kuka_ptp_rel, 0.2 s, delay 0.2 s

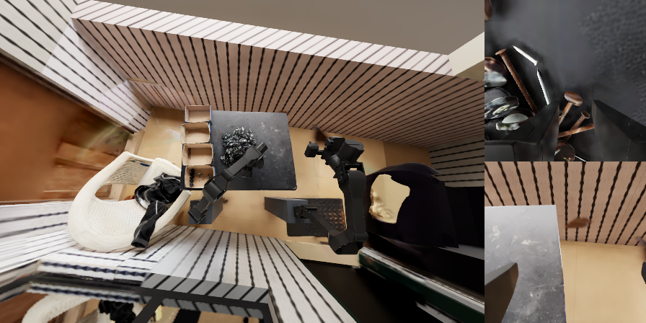R joints -1 69 74 -43 0 0, 353 -318 291, 78 -2 -63, -3 -100 0, 86. L joints -45 127 101 -66 0 58, 295 16 30, -3 3 -100, -97 22 4, 23. Camera 117 91 904, 23 -4 -97, 0 -100 4

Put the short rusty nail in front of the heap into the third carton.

L: PTP_REL {A1 -0.12, A2 0.00, A3 0.05, A4 -0.06, A5 0.01, A6 -7.62}
L: GRIP(23.1)
